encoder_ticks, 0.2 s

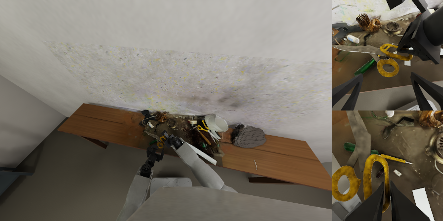R joints 1 -11 37 88 2 -47 11, 457 56 94, 41 37 -84, 69 -72 2, 12. L joints -33 10 -10 -106 -1 13 6, 373 130 134, 80 -28 -53, -33 -94 1, 89. Torso joints -100. Base. Camera 159 60 944, 60 0 -80, 0 -100 0
2057,1918,2470,3054,2073,1514,2172,12,1671,2159,1933,846,2041,2200,2118,89,-100,0,0,2048

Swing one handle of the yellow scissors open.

2057,1918,2470,3054,2073,1514,2172,0,1674,2159,1933,850,2041,2198,2118,81,-100,0,0,2048
